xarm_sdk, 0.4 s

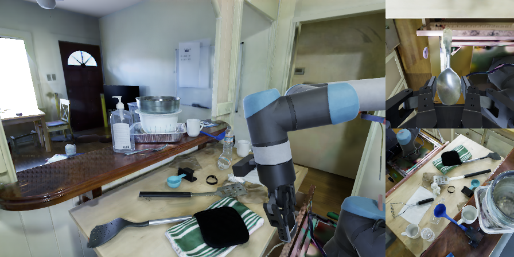R 150 249 204, -33 0 -95, 0 -100 0, 38. Camera 93 646 525, 62 -73 -28, -76 -65 2
arm.set_servo_cartesian([150.5, 249.5, 203.6, -180.0, 19.0, -0.2])
arm.set_gripper_position(383)

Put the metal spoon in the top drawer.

arm.set_servo_cartesian([155.3, 249.2, 136.0, -180.1, 21.0, -0.2])
arm.set_gripper_position(2)
